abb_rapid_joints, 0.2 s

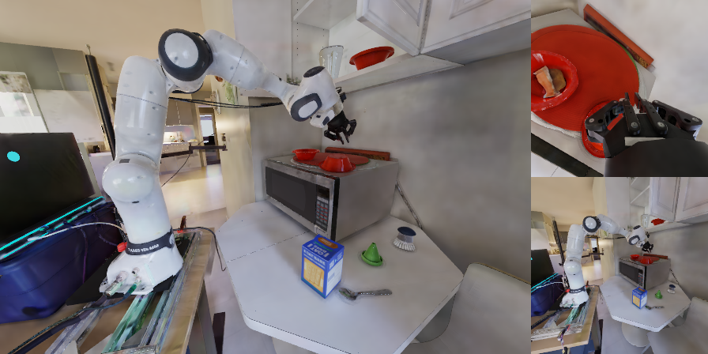R joints 22 16 -8 -100 33 157 112, 768 204 425, 61 34 -71, 73 -59 35, 18. Camera 300 -513 490, 13 95 -27, 99 -15 -4
MoveAbsJ [21.9,16.5,-8.3,-99.8,32.7,157.4,112.1], vmax, fine, tool0;
g_MoveTo 18.5;

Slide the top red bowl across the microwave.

MoveAbsJ [25.3,18.8,-13.5,-95.2,26.2,149.4,131.7], vmax, fine, tool0;
g_MoveTo 17.6;
